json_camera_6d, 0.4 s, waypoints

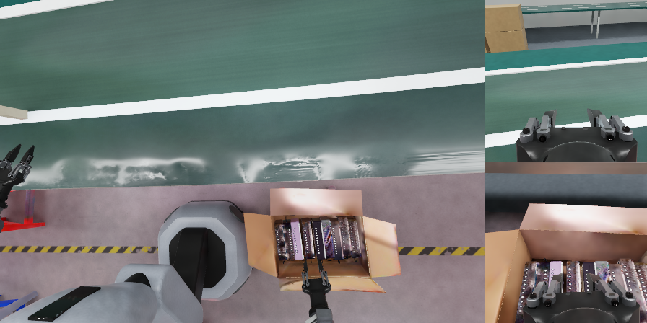R 247 348 958, 5 -64 77, 98 -12 -17, 38. L -680 -42 840, 16 -88 45, 98 9 -17, 48. Camera 954, -17 -1 -99
{"right": {"position": [0.247, 0.348, 0.958], "rotation": [-0.203, -0.760, -0.617, 0.978, -0.124, -0.169], "gripper": 0.038}, "left": {"position": [-0.680, -0.042, 0.840], "rotation": [-0.112, -0.472, -0.875, 0.981, 0.090, -0.174], "gripper": 0.048}}

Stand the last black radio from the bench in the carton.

{"right": {"position": [0.242, 0.363, 0.935], "rotation": [-0.201, -0.762, -0.615, 0.978, -0.125, -0.165], "gripper": 0.039}, "left": {"position": [-0.680, -0.042, 0.839], "rotation": [-0.112, -0.471, -0.875, 0.980, 0.092, -0.175], "gripper": 0.049}}
